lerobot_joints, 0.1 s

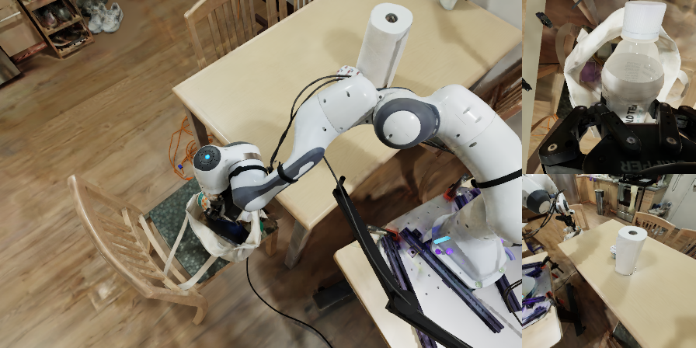R joints 23 68 42 -76 -50 124 47, 434 570 -17, 1 -3 -100, -52 86 -3, 59. Camera -8 666 1075, 40 -21 -89, -47 -88 0
{"j1.pos": 23.3, "j2.pos": 67.6, "j3.pos": 41.9, "j4.pos": -76.5, "j5.pos": -50.3, "j6.pos": 123.9, "j7.pos": 46.5, "grip.pos": 67}

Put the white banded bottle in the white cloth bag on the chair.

{"j1.pos": 22.7, "j2.pos": 69.9, "j3.pos": 40.6, "j4.pos": -78.2, "j5.pos": -52.1, "j6.pos": 129.1, "j7.pos": 48.1, "grip.pos": 21}
